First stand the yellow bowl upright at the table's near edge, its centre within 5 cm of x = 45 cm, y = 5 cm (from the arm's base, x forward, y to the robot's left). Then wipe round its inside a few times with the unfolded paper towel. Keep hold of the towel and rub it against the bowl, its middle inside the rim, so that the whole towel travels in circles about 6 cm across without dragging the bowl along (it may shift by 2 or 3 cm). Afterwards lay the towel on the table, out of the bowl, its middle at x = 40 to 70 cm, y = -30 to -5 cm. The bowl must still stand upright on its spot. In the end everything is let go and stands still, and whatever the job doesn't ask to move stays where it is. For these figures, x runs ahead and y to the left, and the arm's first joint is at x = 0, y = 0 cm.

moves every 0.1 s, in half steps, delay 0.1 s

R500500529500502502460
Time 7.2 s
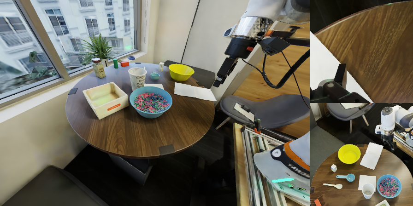C542 R574553338489598482431480431088e673462276

R501498560499504504460
R502496607496508507460
R501494646496508509469
R497494673496510511479
R493496685493510513489
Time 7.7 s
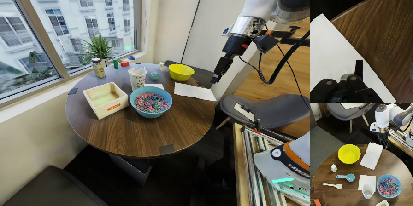C542 R576552351485597482429477434050e669462280

R486500687491510512500
R484502687491510512500
R484504687491510512500
R485506685492508510500
R487506683490508510500
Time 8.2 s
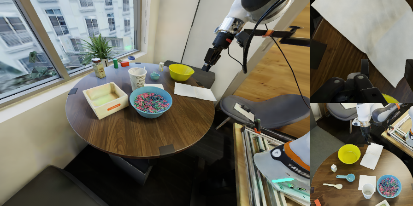C542 R576552383475595481426469441044e654462295

R487506683490508510500
R488508678490506510500
R489508674490504510500
R489508645490502508500
R488506622492502507500
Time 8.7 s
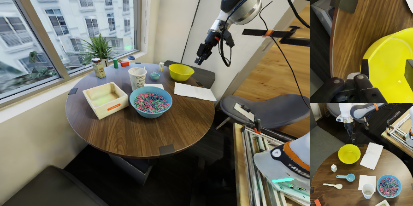C542 R577554413467592479424461448044e638469314

R487502579495500505500
R486494546
R487488522
R490484510
R494484507
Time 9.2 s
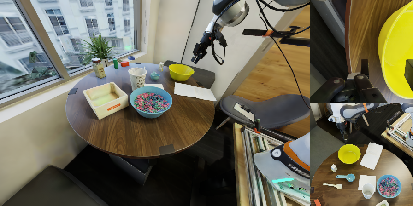C542 R576557425466591478423459450044e631476325

R497486505
R499490506
R499496504
hold
hold
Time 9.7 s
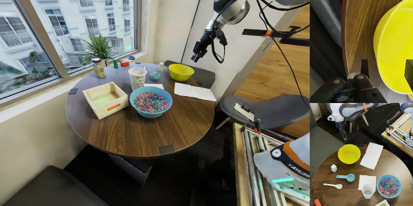C542 R575554425464591477425457450044e631477326

hold
hold
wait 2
R491524492
R485542486
R485546486
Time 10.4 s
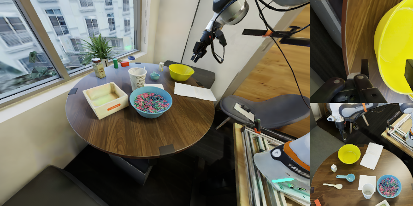C542 R575555425465590476425457450044e631478327

R481554486
R480552489
R480548489
R482538490
R483532492
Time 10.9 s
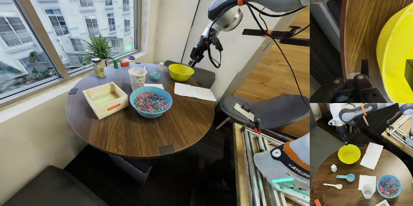C542 R572563423465590474425457450044e629479327

R485528493
R487526493
R487526493
R487528493
R487526493
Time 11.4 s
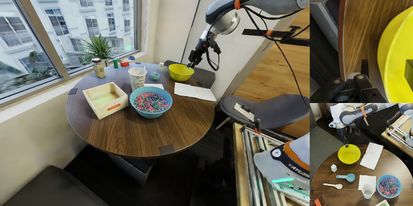C542 R571567422465590474425457450044e628479327

R489522496504500501460
R491516496504500501460
R492512498504502501460
R494508499506502501469
R494508499506502501479
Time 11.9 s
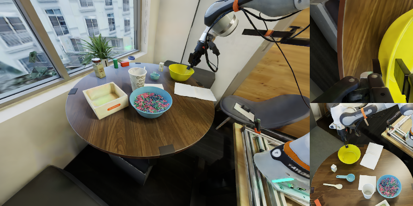C542 R570569421465590474425457450016e628479327

R494508499506502501489
R495506497
R497506495
R499506494
R501506494
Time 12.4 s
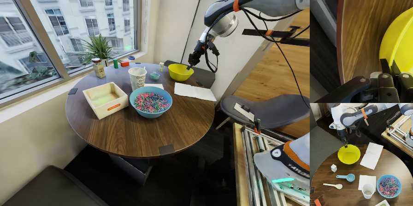C542 R569569422464590476425457450004e628479327

R501506494
R501508494
R501508494
R501508494
R501506496
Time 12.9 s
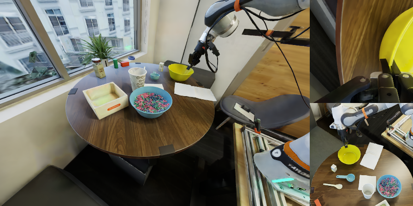C542 R569569422464590477425457450004e628478326

R503506497
R503506497
R502506498
R502506498
R502506498
R502506498
R502474498
R502444498
R502410470
R504382442
R511396394
R517422356495502495497
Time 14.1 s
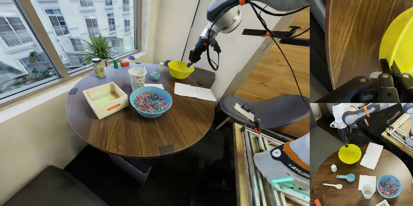C542 R567562419463590478426457448004e631475322

R521454328495502495497
R522476321497504495496
R522484321
R522484321
R523482325
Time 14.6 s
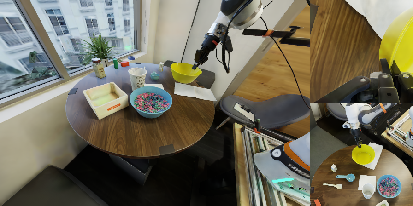C542 R567557391465590475426457448004e644464304

R525480327
R524478331502506498496
R524478333502506498496
R522484341504506499496
R522490349504506499496
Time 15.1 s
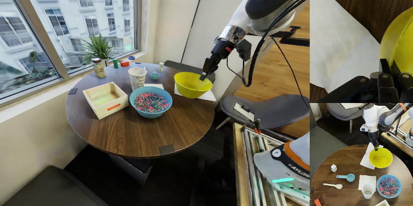C542 R568557359465590474426457448004e662461287

R521514382504506499496
R519534412504506501496
R516546452502508500496
R509548479500508500496
R500534498500508500496
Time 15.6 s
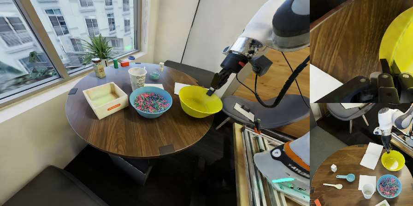C542 R571565338466591476426458447004e674463276

R492520507498506502496
R488502510
R490498510
R492498510
R492498510
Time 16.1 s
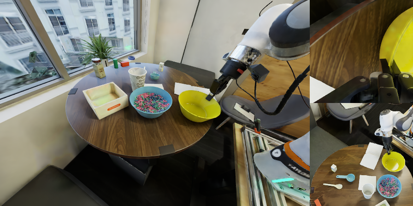C542 R571569337465591477425458449004e674463276

R492498510
R492498510
R494498511
R494498511
R496498507
R497498503
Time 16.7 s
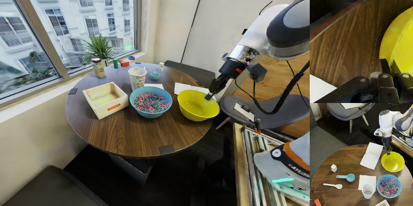C542 R570569338465590476425457450004e674462277

hold
hold
R503498497
R503498497
R503498497500500500527
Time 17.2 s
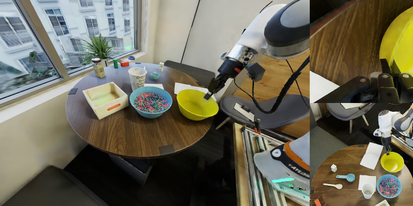C542 R570569339465591477425458450004e673462278

R503498497500500500527
R503498497500500500525
R503496497500500500515
R503494497500500500506
R503494497
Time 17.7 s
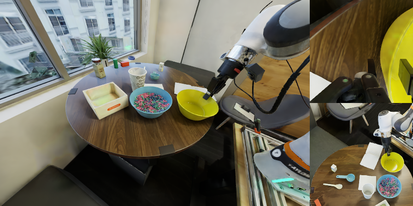C542 R570569338465591476425458450031e672462278

R503494497
R503494497
R503494497
R502494498
R502496498
hold
R513476507
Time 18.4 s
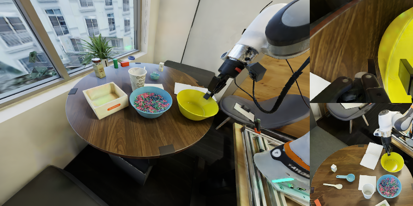C542 R570568338465590476425457450031e673462278

R523454515
R510440541500514490500
R490432567502526480500
R455450586502542470500
R424474596502550462500
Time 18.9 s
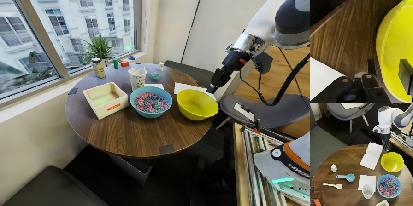C542 R571560342466592479420460455031e673463276

R402498604503556456500
R392514610504558454500
R387520615506560454500
R385520616505562458500
R390532613508560463500
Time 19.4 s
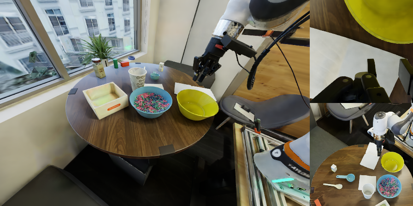C542 R557556357483598492403482486031e656461285

R392544610510558465500
R418570585507542475500
R440592559504528482500
R462598535500514490500
R475590523501506494500
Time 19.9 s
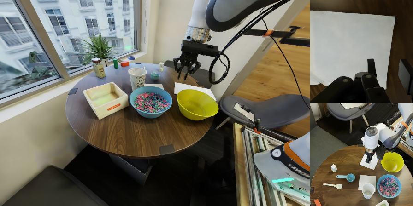C542 R544564371499600499401499514031e637464299

R478562518
R481536514
R481520512
R481512510
R481510510
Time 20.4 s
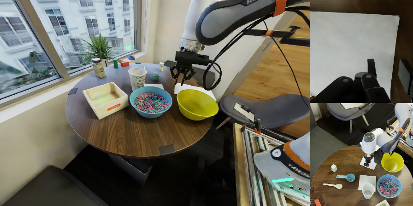C542 R543573372501600498401501516031e632466303

R483510511
R484512509
R488512508
R491508504
R495504503
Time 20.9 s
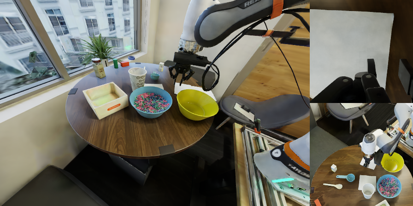C542 R542574373500600500401500516031e631467304

hold
hold
R502496500
R504498499
R504498499
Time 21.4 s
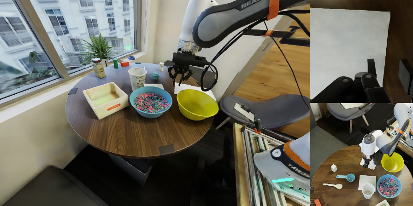C542 R541574373500600500401500516031e631467304

R504500499
R504500499
R504500499
R504500499
R504500499
R504500499
R505500497
R505500497
R505500497
R503500497
R503504497500502500500
R502510498
R500512498
R498516500500504502500
R495518503
R493520505502506502500
R490522506
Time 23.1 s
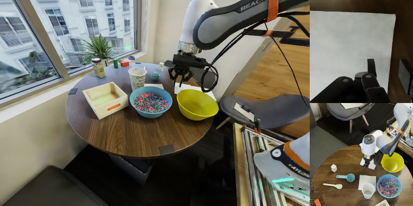C542 R542576373501600499402501517031e630467304

R490524506
R490526506
R490526506
R490526506
R489526506
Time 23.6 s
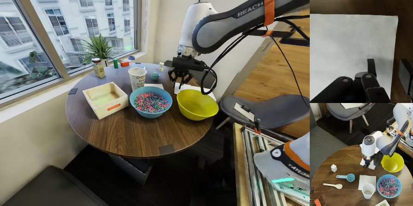C542 R542579373501600499402501519031e630468305

R488526508
R488526508
R490526508
R490526506
R490530506
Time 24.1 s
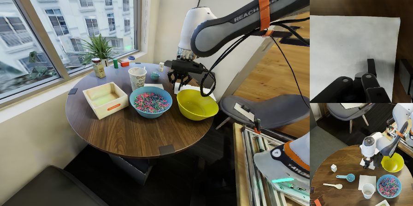C542 R542581373501600499402501519031e629468306

R490534506
R500500500500500500500
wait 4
R500502500
R500502500500500500469
R500502500500500500469
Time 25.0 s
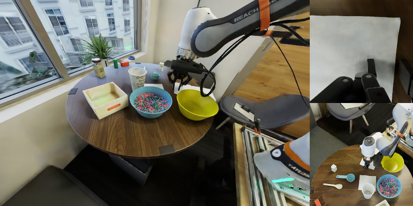C542 R542581373501600500402501519030e629468306

R500502500500500500472
R500506498500500500482
R500506498500500500491
R498504498500500500491
R498504500500500500491
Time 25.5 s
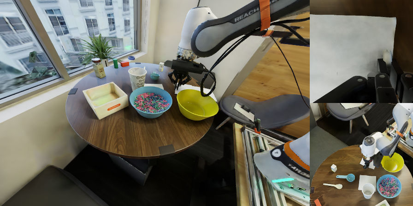C542 R542581373501600500402501519009e629468305

R498504500
R498504500
R498504500
R498504500
R498504500
R498504500
R498504500
R498504500
R498504500
R498504500
R498504500
R498504500
R503472497
R509442496
R520392494
R528346494500498502491
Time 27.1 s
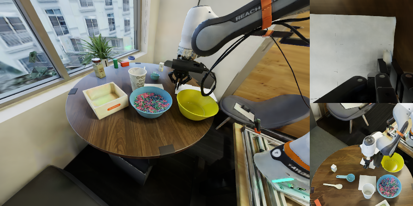C542 R543579373501600500402501519009e631467304

R532314493
R535300491
R535300489
R533306491
R530312492498494502491
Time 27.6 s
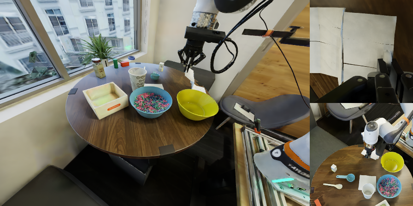C542 R548548372500600501402500520009e641463297

R528316494498494502491
R524318491498494502491
R523316487498494502491
R507340448498494502491
R492364412498492502491
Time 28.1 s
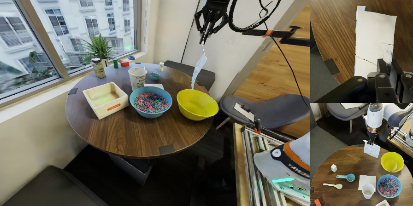C542 R555516369500600501402500519009e646461292

R471418371496492499491
R455458341496494499491
R448488331
R452504334
R467508360
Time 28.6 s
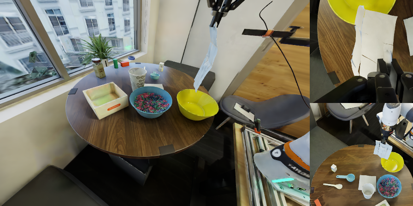C542 R549503347501600502401501515009e649461287

R477506387
R489502430495502505491
R494498462497502505491
R496496481497502505491
R494494489497500505491
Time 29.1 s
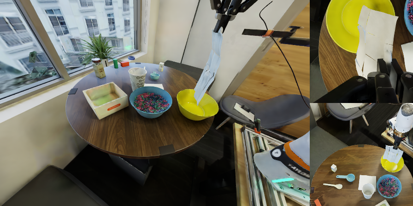C542 R546505331502600502401502515009e651460283

R492494488497500505491
R492494490497500505491
R494494490497500505491
R495496495
R498498498
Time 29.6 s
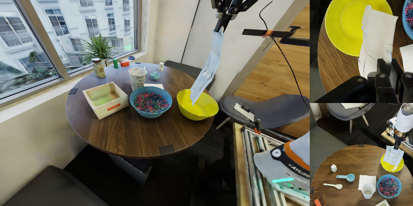C542 R545505329501600500401501515009e652460283

hold
hold
hold
hold
hold
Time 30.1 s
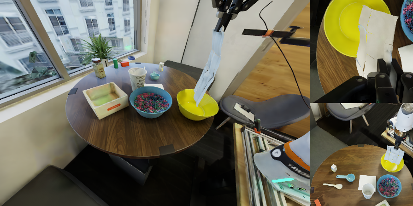C542 R545505329500600500401500515009e652460283

hold
hold
hold
hold
hold
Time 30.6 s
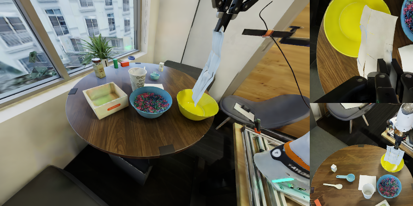C542 R545505329500600500401500515009e652460283

hold
hold
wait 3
R491532496
R483564492
R485602493
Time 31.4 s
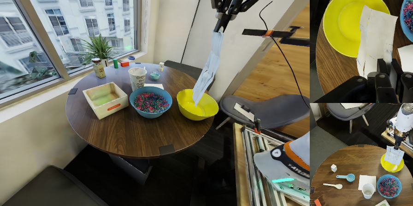C542 R544506329500600500401500515009e652460283

R491624494
R515624487
R535612479
R557592482
R572574487
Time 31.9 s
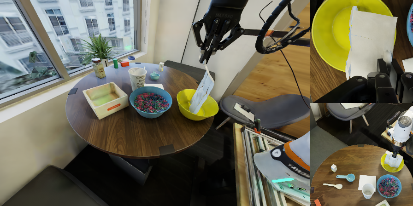C542 R543527328501600499401501514009e653460282

R544548503
R510528519
R452518535
R407518543
R371522540
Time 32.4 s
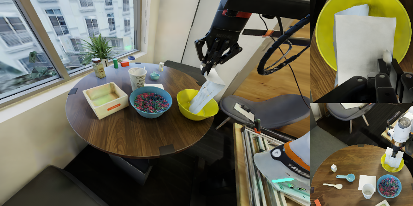C542 R547535330499600501401499515009e656461280

R347526536
R358524512
R377520494
R433508467503504495491
R480496449505504495491
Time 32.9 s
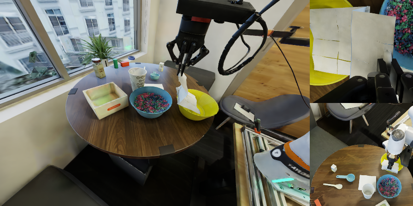C542 R526539331498600497401498514009e641462289

R546482438507504495491
R596474437507504495491
R639472452507504495491
R664472468505504495491
R655476503
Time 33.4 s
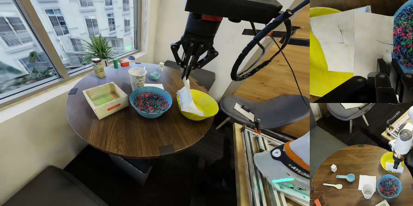C542 R532537323499600500401499514009e646461285

R636484533
R579496568
R530508590
R464518592
R411524591
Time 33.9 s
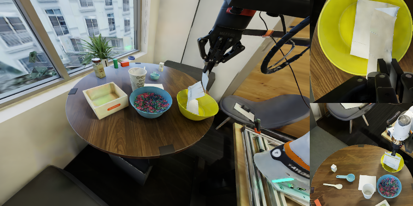C542 R550534332498600501401498516009e658461279

R365526559
R340528529
R353524480501498494491
R369518441503500495491
R425504410505502495491
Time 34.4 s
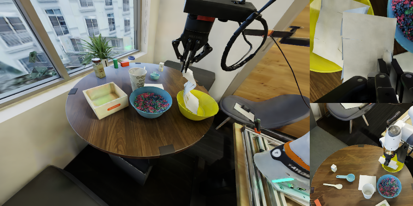C542 R530538337498600498401498514009e643462289

R476492394505502495491
R543482405507502495491
R595476418507504495491
R643474455505504495491
R669472483505506497491
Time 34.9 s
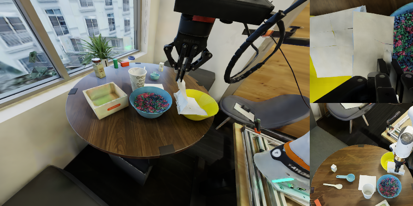C542 R527538320498600498401499513009e643462286

R660478528
R640484563
R585498592
R532508607
R462518598497498495491
